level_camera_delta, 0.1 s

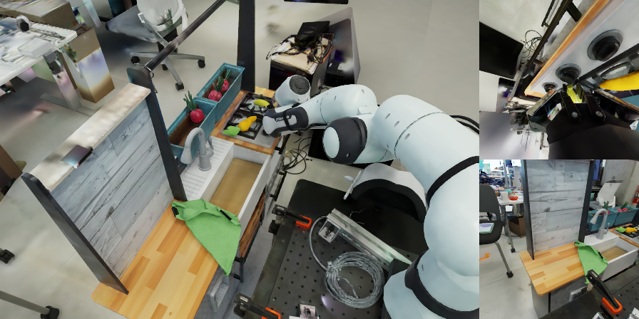R 132 868 1048, -17 81 57, -96 0 -29, 27. Camera 914, 0 74 67, 100 0 0

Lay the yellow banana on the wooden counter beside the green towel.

R503503500500500500501
